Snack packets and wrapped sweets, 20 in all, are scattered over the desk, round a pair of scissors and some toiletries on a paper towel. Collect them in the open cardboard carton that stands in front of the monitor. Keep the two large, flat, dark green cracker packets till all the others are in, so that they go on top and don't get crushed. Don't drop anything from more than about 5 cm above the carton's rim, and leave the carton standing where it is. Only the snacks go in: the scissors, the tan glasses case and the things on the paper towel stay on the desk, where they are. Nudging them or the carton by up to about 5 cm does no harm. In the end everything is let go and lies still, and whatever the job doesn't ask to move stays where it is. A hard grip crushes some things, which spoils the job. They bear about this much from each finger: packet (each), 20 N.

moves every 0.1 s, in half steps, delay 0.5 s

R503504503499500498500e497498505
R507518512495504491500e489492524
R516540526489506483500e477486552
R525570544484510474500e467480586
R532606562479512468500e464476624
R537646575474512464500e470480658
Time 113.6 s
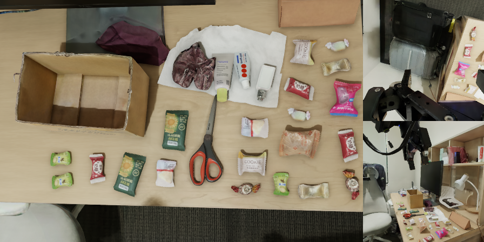C577 R588612243518597516403521486088e551551116

R534684580471510467500e489490684
R526720580471506474500e513504698
R511746574473502486500e544520701
R489760566479498499500e574538694
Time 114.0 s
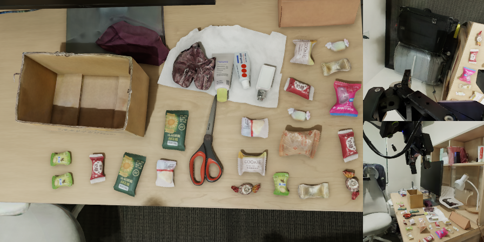C577 R590619246527596509405528488088e548549124

R461760557484496513500e600554679
R430748554493496523500e624568657
R399724556502498537500e648580630
R374690560512502547500e661588601
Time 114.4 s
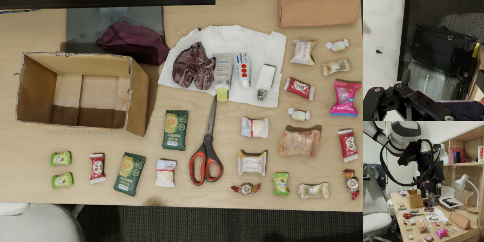C577 R593649256541591493410540485088e548549148

R366638567517508550500e659590573
R371588573522510549500e646586544
R387546573524512545500e627578524
R410518567521512539500e603564510
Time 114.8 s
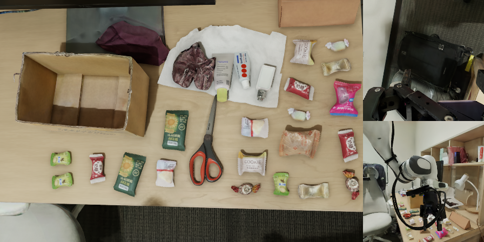C577 R585686260536592486408532478088e561556170

R440502553517510527500e574548502
R466496538511508517500e544530500
R484494525508506509500
R494494518505504503500
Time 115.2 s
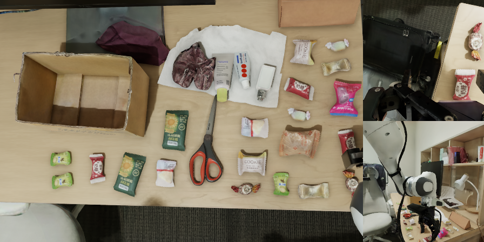C577 R565705266512599493402511482088e579566180

R497492515506502501500
R499492511
R499492511
R502494509
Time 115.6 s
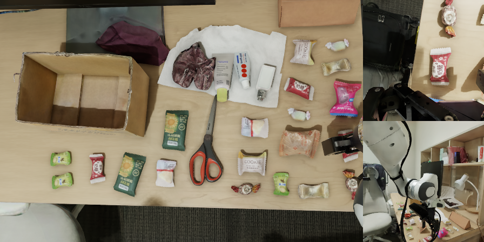C577 R558706271500600497401500486088e589572181

R504498505
hold
hold
hold
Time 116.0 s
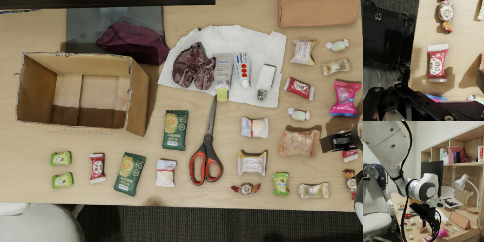C577 R557705273500600499401500486088e590573181

hold
hold
R497506500500500500461
R498512501500500500461
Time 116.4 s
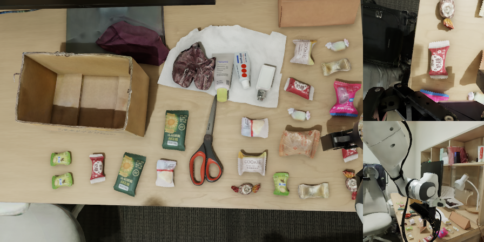C577 R558705273500600500401500487088e590573181

R498518501500500500464
R500522503500500500474
R500526503500502500484
R503522503500502500493
R501522504
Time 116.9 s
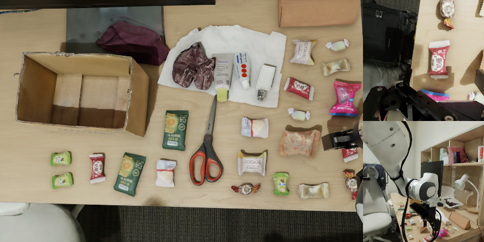C577 R558705273500600500401500487075e590573181

R501522504
R501522504
R501524504
R502524506
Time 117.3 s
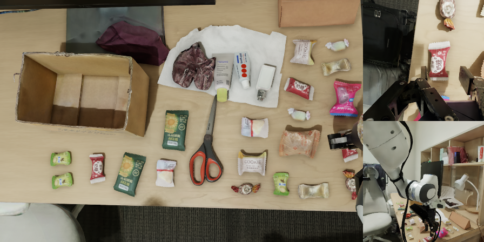C577 R557707273499600500401499488049e591574181

R502524506
R502524506
R502522506
R502520506
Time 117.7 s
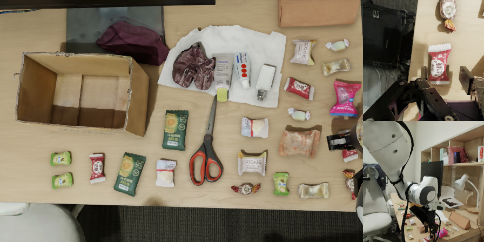C577 R557710273499600501401499488049e592576182

R503518507
R503516507
R503516507
R502516506
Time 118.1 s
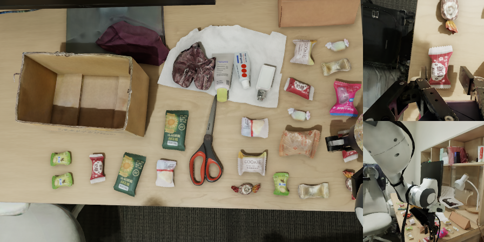C577 R557712273499600500401499488049e592577183

R502516506
R502516506
R502516506
R502516506
